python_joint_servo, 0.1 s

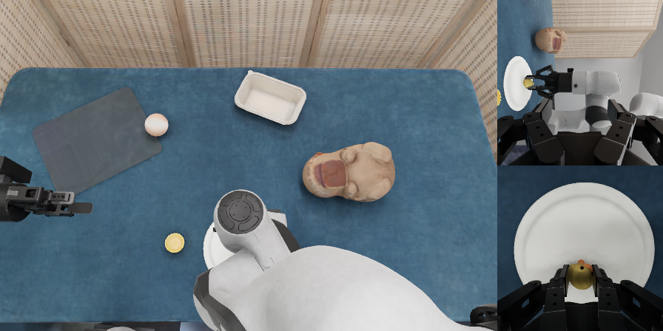R joints 69 5 -26 -161 7 165 78, 276 -4 45, 0 0 -100, -100 -6 0, 27. L joints 31 17 19 -138 -48 68 30, 300 312 227, 6 -100 0, 0 0 100, 68. Camera 162 -20 872, 35 2 -94, 7 -100 1
right.servo_j([1.210, 0.083, -0.447, -2.812, 0.123, 2.886, 1.368])
right.gripper.move(0.027)
left.servo_j([0.547, 0.296, 0.337, -2.409, -0.836, 1.187, 0.520])
left.gripper.move(0.068)

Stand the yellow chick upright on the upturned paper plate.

right.servo_j([1.216, 0.022, -0.476, -2.814, 0.024, 2.832, 1.431])
right.gripper.move(0.055)
